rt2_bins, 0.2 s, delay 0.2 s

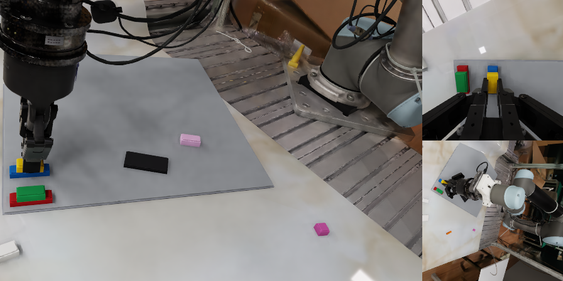R 659 -88 30, 9 -1 -100, -39 -92 -3, 15. Camera 833 290 427, -65 -45 -61, -70 67 25

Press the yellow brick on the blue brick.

0 128 128 128 129 130 128 255
